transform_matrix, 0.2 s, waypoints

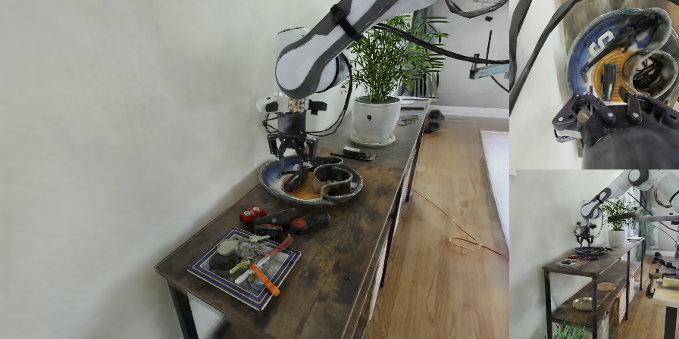R 698 -178 61, 0 0 -100, -100 -1 0, 63. Camera 378 429 390, 54 -72 -43, -82 -57 -7
matrix: 0.007 -1.000 0.000 0.698 -1.000 -0.007 0.001 -0.178 -0.001 0.000 -1.000 0.061; gripper: 0.063

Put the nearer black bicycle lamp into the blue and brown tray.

matrix: 0.009 -1.000 -0.005 0.683 -1.000 -0.009 0.000 -0.177 -0.001 0.005 -1.000 0.133
